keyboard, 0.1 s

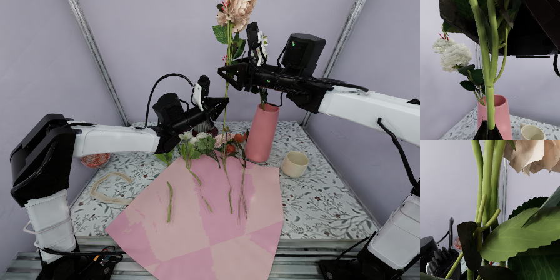R 44 129 474, -91 -8 40, 40 1 91, 57. L 48 231 476, 87 -25 42, 45 7 -89, 2. Camera 579, -1 64 77, 100 1 0

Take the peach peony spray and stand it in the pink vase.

L> x2
